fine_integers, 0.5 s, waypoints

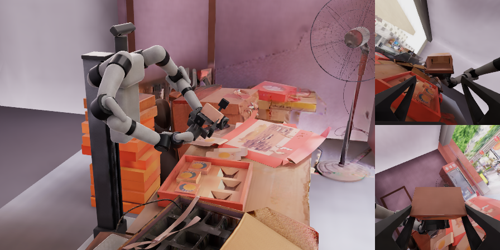R 441 -77 269, 39 78 48, 85 -10 -52, 79. L 417 87 213, 29 -84 46, -86 -2 50, 88. Camera 906 -1661 824, -32 88 -34, 94 34 0
44074,-7655,26873,-11195,-2668,-12474,7947,41712,8744,21340,11065,-3670,11567,8828

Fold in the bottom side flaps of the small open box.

46132,-7906,27184,-11308,-4862,-12403,7616,44867,8720,20936,11071,-5916,11319,9000
